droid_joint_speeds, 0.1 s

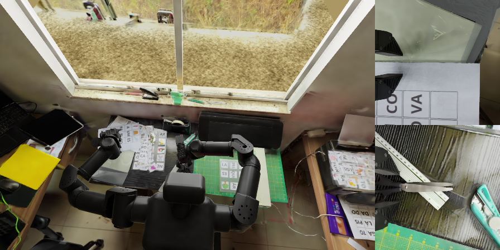R joints -83 -21 106 -100 -158 17 -70, 339 21 22, 0 0 -100, 25 -97 0, 47. L joints -27 73 -35 -106 164 -44 81, 410 474 33, 0 -1 -100, 96 28 0, 31. Camera -91 -24 1310, 50 3 -87, 8 -100 1

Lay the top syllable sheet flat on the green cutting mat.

[0.01, 0.01, 0.01, 0.02, 0.02, 0.00, 0.02, 0.57, 0.00, -0.01, -0.01, 0.00, 0.00, 0.00, 0.00, 0.72]
